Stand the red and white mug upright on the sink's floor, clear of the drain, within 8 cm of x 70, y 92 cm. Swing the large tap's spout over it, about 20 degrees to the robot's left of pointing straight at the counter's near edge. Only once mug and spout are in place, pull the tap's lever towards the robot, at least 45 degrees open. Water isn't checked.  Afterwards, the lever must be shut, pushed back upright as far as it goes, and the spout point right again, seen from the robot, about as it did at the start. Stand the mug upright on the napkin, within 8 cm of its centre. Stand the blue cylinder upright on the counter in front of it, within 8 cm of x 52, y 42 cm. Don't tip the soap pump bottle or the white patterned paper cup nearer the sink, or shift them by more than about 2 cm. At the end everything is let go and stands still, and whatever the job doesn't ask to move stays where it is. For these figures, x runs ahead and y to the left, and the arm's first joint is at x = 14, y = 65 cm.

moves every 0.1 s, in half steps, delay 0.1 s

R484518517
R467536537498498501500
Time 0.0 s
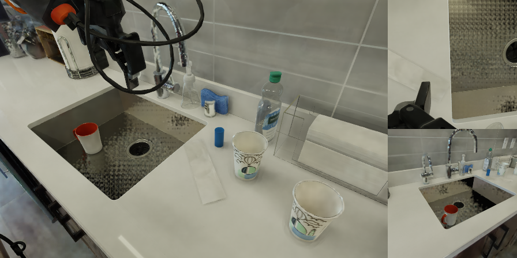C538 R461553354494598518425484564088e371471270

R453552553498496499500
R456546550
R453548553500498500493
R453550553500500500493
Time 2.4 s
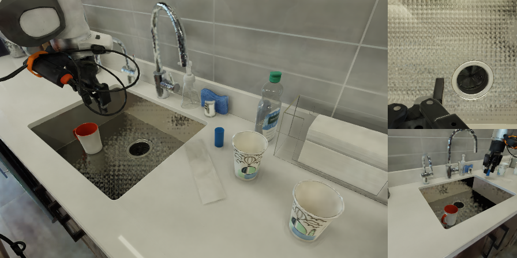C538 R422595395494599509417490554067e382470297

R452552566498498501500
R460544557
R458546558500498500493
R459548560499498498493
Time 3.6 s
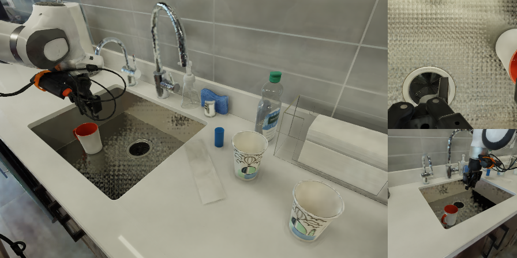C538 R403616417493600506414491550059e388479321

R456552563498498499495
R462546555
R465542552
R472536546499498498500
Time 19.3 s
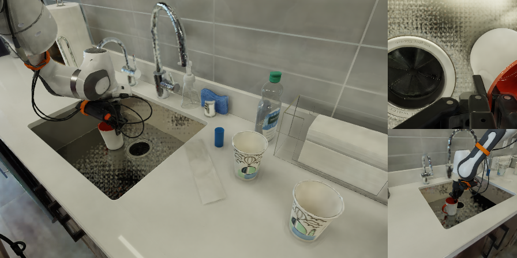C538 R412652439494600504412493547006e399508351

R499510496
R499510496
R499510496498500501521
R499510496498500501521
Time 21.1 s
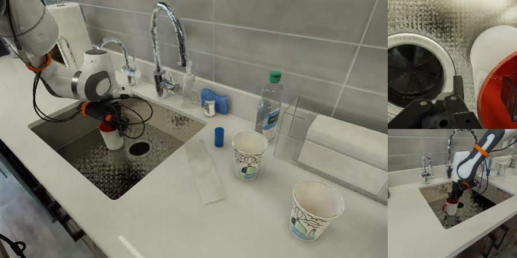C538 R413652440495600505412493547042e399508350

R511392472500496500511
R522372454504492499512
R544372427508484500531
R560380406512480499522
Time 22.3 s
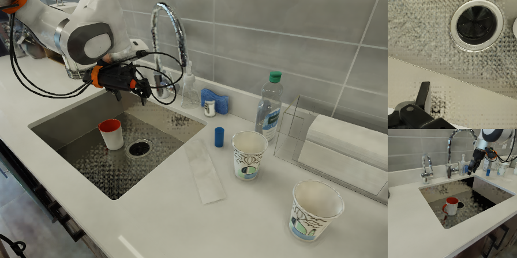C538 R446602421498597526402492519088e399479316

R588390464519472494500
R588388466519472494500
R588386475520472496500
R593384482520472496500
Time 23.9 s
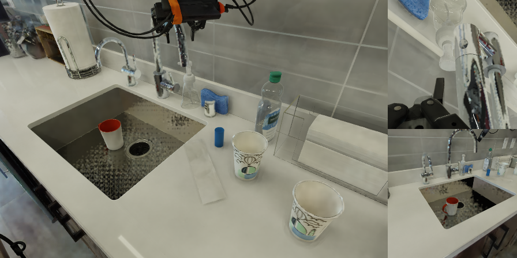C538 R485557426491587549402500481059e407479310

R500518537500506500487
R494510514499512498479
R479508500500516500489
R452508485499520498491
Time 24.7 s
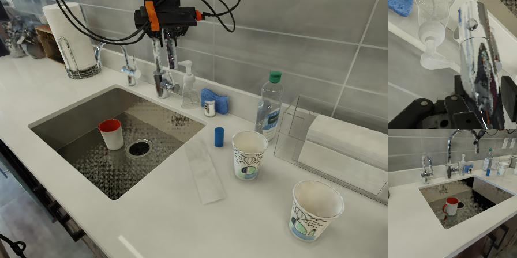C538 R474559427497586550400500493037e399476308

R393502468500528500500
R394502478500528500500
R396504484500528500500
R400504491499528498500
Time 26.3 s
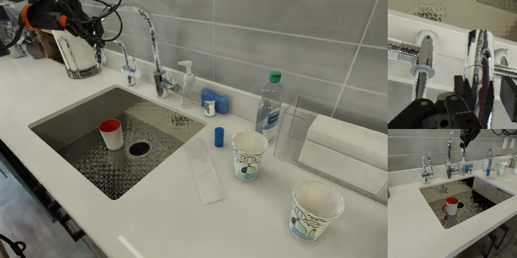C538 R420559437520587545408502538037e377471299

R482498559503514503500
R483498557503512503500
R486498552501510504500
R490496546501510504500
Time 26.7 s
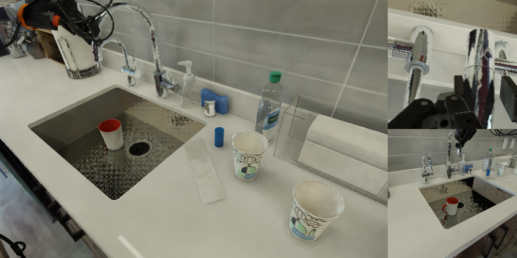C538 R417560442523586545410502543037e379471302

R491496542501508504500
R493496540501508504500
R490496538501508502500
R490496536501508502500
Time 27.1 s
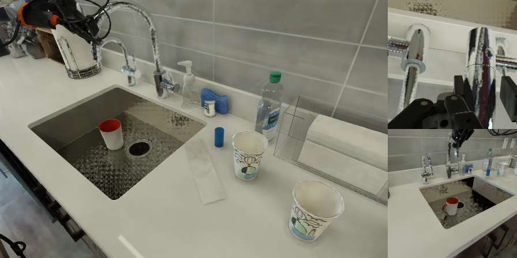C538 R416559444524586545411501545037e381472304

R490496532501506502500
R494496529
R496496524
R498498521
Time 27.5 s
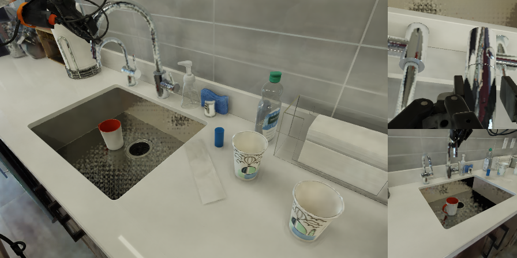C538 R415559446525586545412501547037e382472305

R498498521
R498498521
R497498520
R500498515
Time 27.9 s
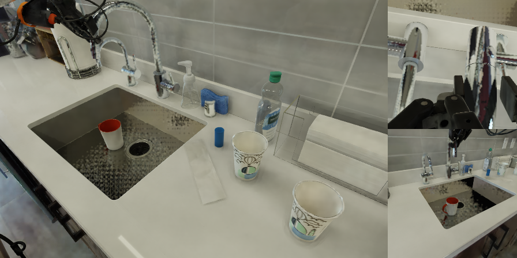C538 R414559447525586544412501548037e383472306

R502498508
hold
hold
R501500496
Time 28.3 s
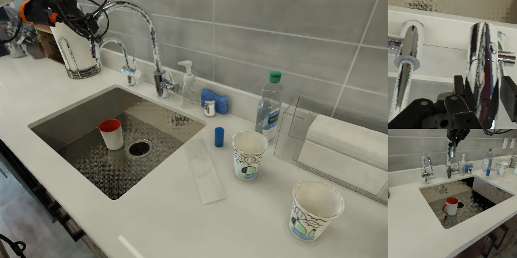C538 R414559449524586545412500548037e384473307

R501500496
R501500496
R501500496
R501500496
R501500496
R501500496
R501500496
R501500496
R501500496
R501500496
R501500496
R501500496
R501500496
R498498492500500500517
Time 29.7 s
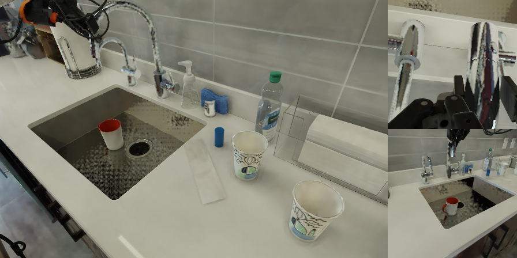C538 R415559449524586544412500548037e384473307

R493496490500500500517
R476484474500500500520
R457474460500500500511
R446466443498496501500
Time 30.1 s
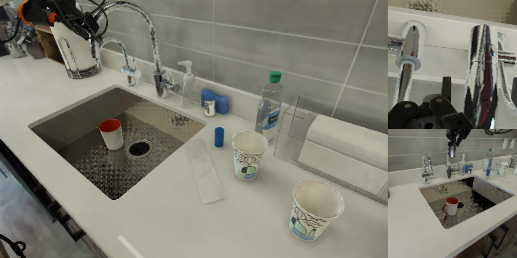C538 R413558447525586544412500548060e381472305

R443462431498492499500
R476478430493482491500
R510494433492472486500
R547516445488462481500
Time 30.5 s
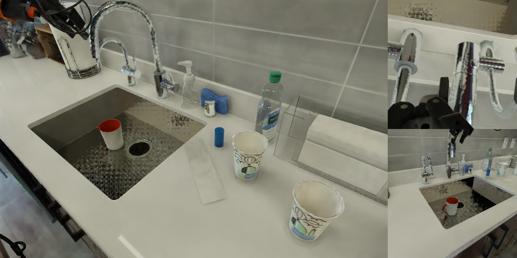C538 R407555439525587543410505543060e374470298

R567530458488456481500
R575536478490452480500
R574538495492450479500
R572542511492448479500
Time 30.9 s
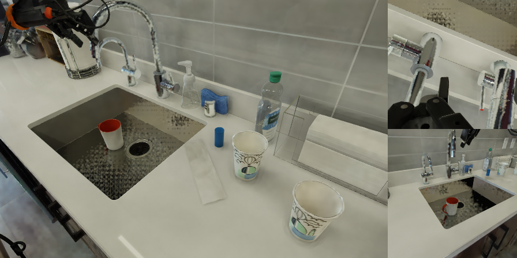C538 R419559431527587541405519524060e374470296

R571544521490448480500
R575548530490446480500
R579548536490446480500
R583548543490446478500
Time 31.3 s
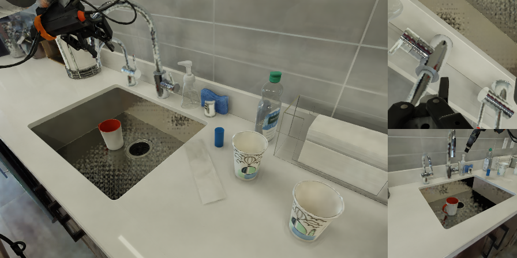C538 R430566430527587541404530499060e379471299

R587546548491448477500
R588548554491448477500
R589548556491448477500
R590550559491448477500
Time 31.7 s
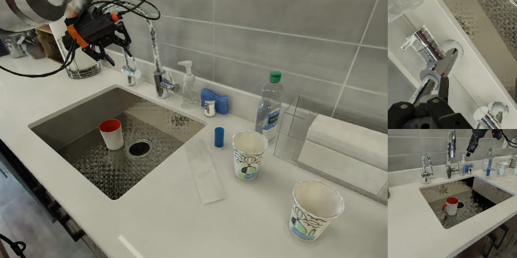C538 R442573432527587540412539475060e387473305

R591552563491448477500
R568540555496460485500
R566540562496462485493
R564538565496462485493
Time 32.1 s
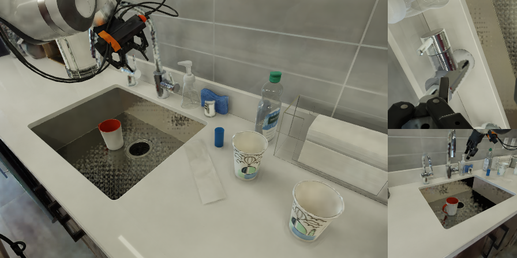C538 R453579436527587541422545456058e396476312

R560534564496466485495
R556534565497470488488
R549534563499476490487
R542532561500478492490
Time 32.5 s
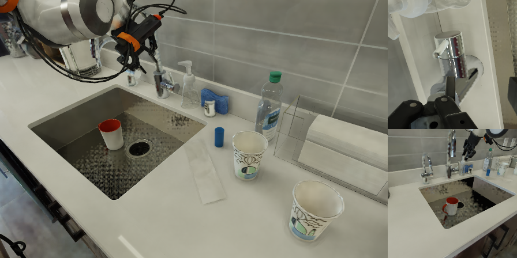C538 R460582442527587541432548445041e403480316

R537528556500482492500
R531526549500484494500
R527522544498486494500
R524522541498486494500
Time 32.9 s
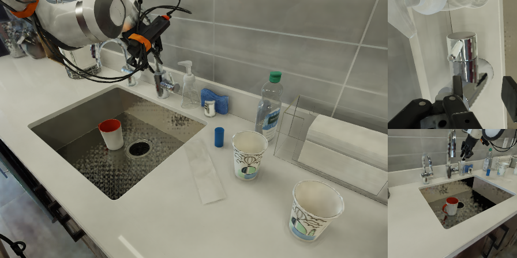C538 R463584446527586542436549441040e407484320

R523522537498488494500
R523522535498488494500
R520524534496488495500
R517522529497490497500
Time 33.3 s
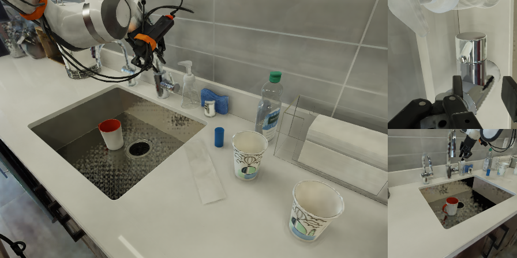C538 R465585449527586543439550439040e409485322

R512520526497492497500
R508518521497494497500
R507516519497494497500
R507516517498494499500
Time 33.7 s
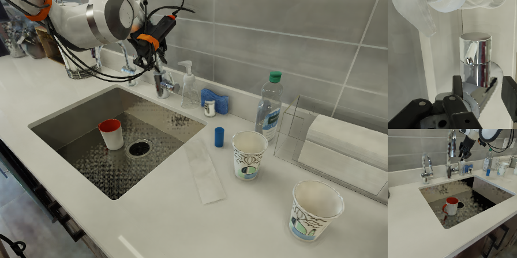C538 R466586450527586543440550438040e410487323

R507516517499494498500
R506516515
R503512512
R502504508
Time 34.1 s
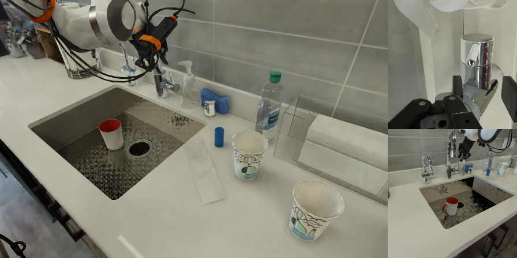C538 R467588451527586543442550436040e410488324

R501498504
R501496502
R498496501
R498498499
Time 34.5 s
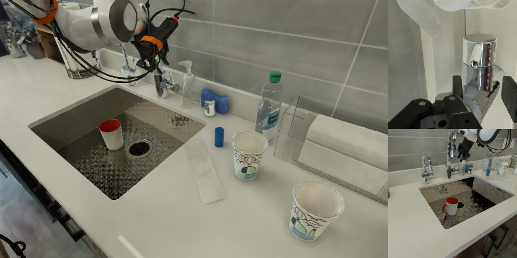C538 R467588452527586543442550435040e411488325

R498498499
R498498499
R497500497
R497500497
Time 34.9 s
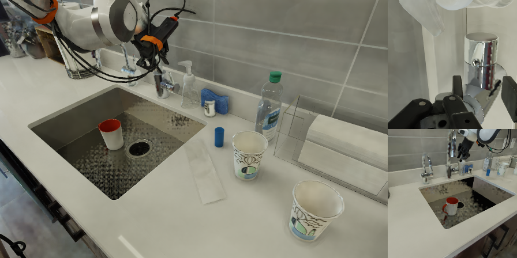C538 R467587452527586543442551436040e411488325

R496500495
R496502495
R496502495
R498500494
R499498496
R499498496
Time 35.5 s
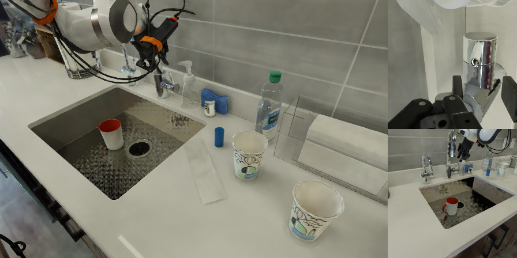C538 R467588452527586544442551436040e411489325

R501496496
R501496496
R509512504
R518528512
R524544518
R527556530
R526560534
R526560538
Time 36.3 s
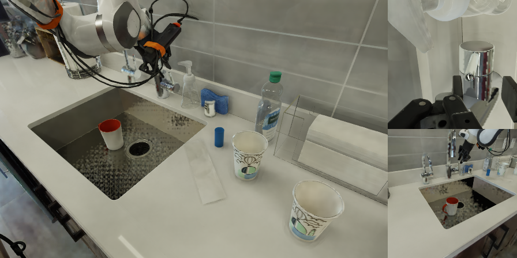C538 R470594451526586543441550436040e413491327

R511550524
R496542509
R484536496
R474538482
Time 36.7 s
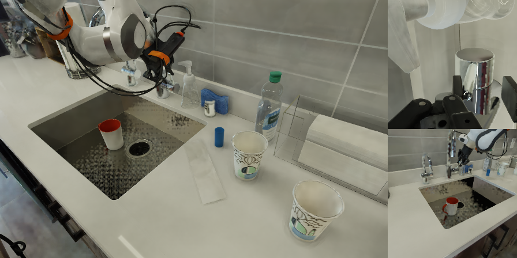C538 R470599453527586544443551436040e414494329

R474534482
R473540479
R475538478
R476536480
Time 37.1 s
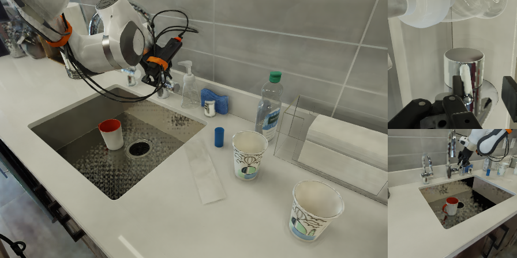C538 R468602451526585545443552436040e414494330

R480530483496504501500
R483532484496504501500
R483534486494504502500
R484538488494504502500
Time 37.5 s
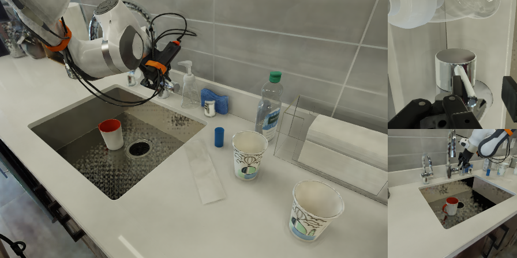C538 R468604450527585546444552436040e413494330

R486542487494504502500
R487546489494504502500
R487544491496504501500
R488542493497504503500
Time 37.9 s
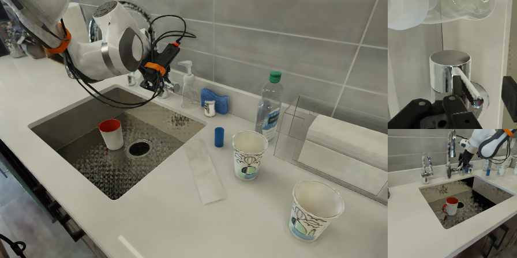C538 R467605449528585545444552436040e413494331

R488538495497504503500
R490536495495504504500
R491536496495502504500
R491536496495502504500
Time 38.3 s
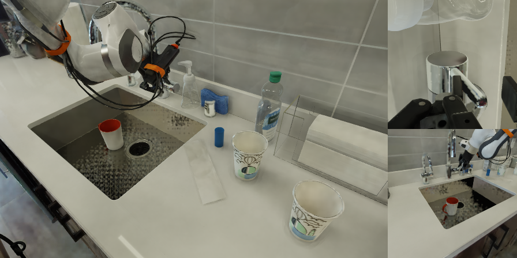C538 R467606449528585545443552436040e413494331

R491532496
R493524498
R496516501
R499506502
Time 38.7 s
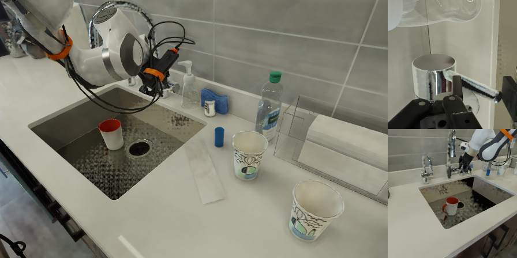C538 R466610448527586543442550436040e413495332

R501500504
R502496506
R502494506
R502494506
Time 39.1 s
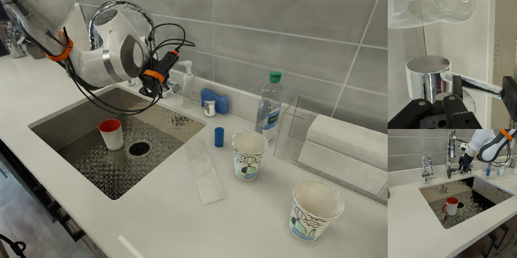C538 R465611448526586543442550436040e414495332

R508484512
R511474518
R517460522
R522448525
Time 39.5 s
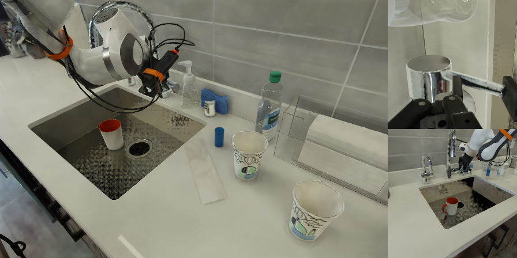C538 R465610449526587541442549435040e414495332

R529440529
R535430536508498498500
R542424544509498495500
R550416552511496495500
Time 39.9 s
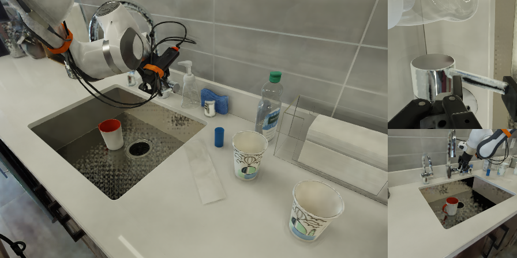C538 R466609449525589538439545435040e414495331

R556416559511496495500
R559420560512496492500
R557434552512496492500
R550454544509494495500
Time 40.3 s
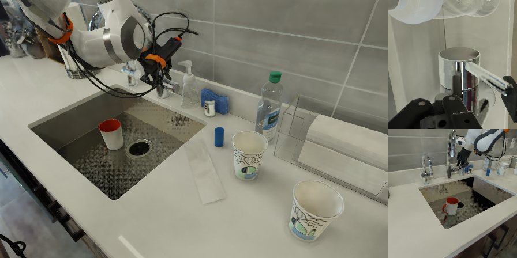C538 R469601454527588540440548436040e415496331

R538470531508494498500
R532474526506494498500
R530472525506496498500
R530470525504496499500
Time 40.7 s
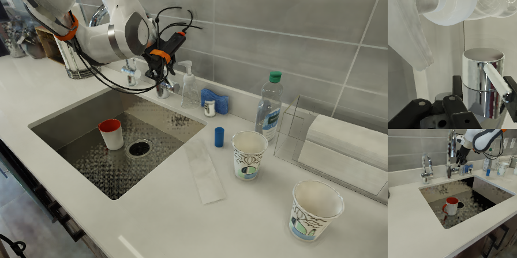C538 R472600456527587541440549436040e416497332

R525470522504496499500
R523472521506494498500
R520474517506494498500
R519474515506494498500
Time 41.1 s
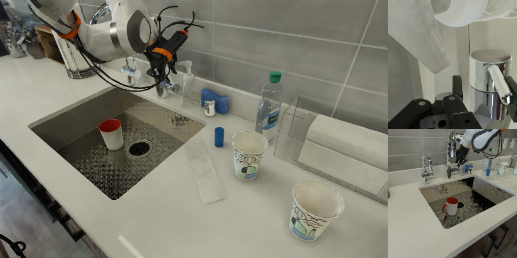C538 R473599457527587540440548436040e417498332

R519474515506494498500
R517474516506494498500
R517476514505496496500
R513478511505496496500
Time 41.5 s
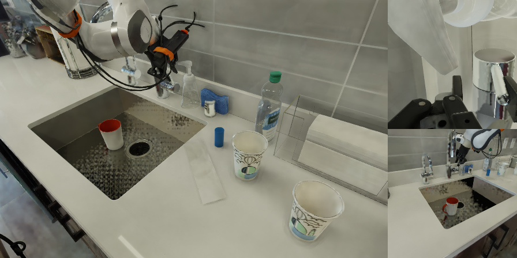C538 R474598458526587541441548436040e417498332

R509484508
R510484507
R510484507
R496484493
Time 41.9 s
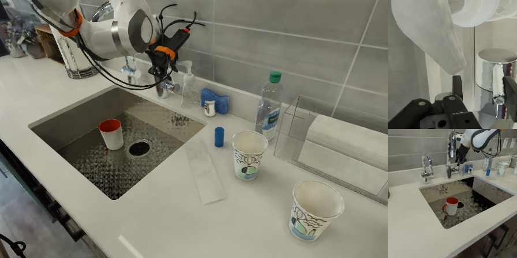C538 R474598458526587541441548435040e417498332

R483484478
R471456463
R458430448
R443414431505508503512
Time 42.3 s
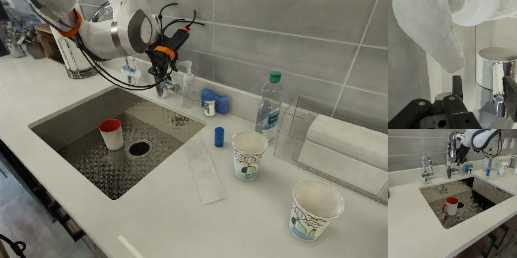C538 R473596458526586543442550436040e415496330

R430410416504518507512
R420426402506530513530
R410450391506540521522
R424478403503534518521
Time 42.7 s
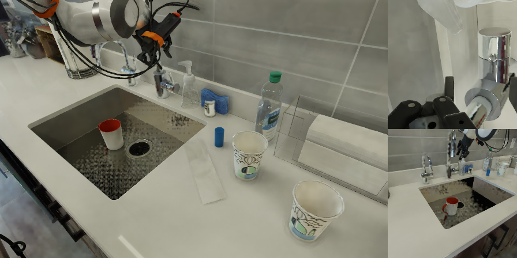C538 R467581452526585545434550445060e409487323

R422484410506536519529
R417482416508542521520
R406476421511548524513
R397468425512552526500
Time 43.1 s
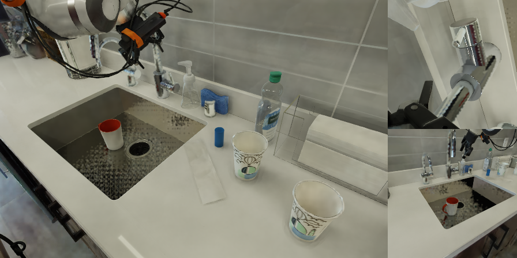C538 R458577445525586544420545459089e401480317

R392464429512552526500
R392462429512552526500
R419478436507540519500
R421480435506540519500
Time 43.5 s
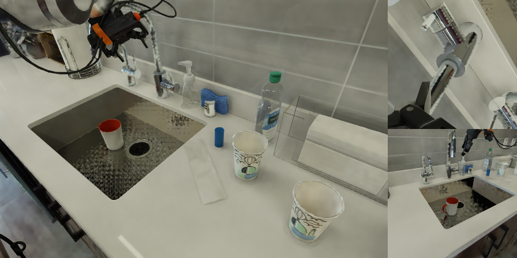C538 R444570442525585546409537481088e392475311

R419480436506544521500
R433488442503536518500
R425482442503540518500
R419478442504544522500
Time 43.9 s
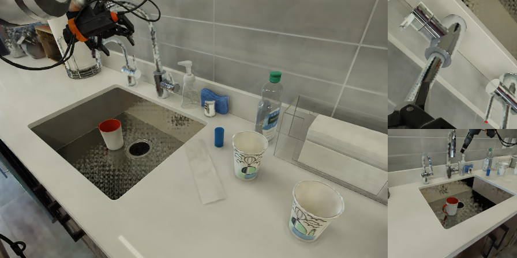C538 R436566440524585546404529497088e386473306

R433486447503536518500
R426482446505538517500
R421480448506542519500
R433486448503538516500
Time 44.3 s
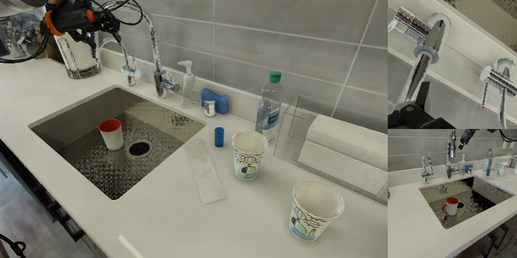C538 R426561439524585547403519514088e381471301

R427482455503538518500
R423480458506542519500
R433484461504536515500
R430484474504536515500
